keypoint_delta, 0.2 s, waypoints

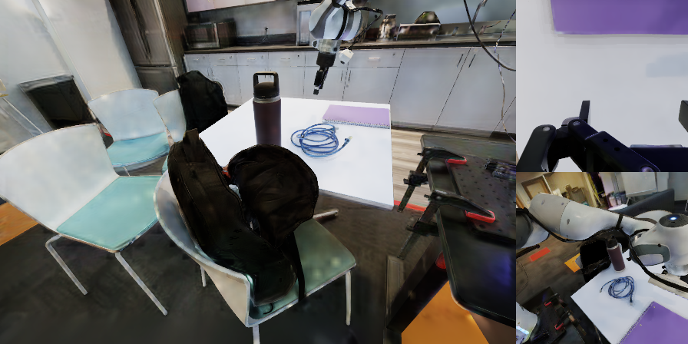R 261 295 1017, -13 99 8, -43 1 -90, 84. Camera 393, -5 59 81, 100 8 0

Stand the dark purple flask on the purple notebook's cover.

R478440443491502467517498521
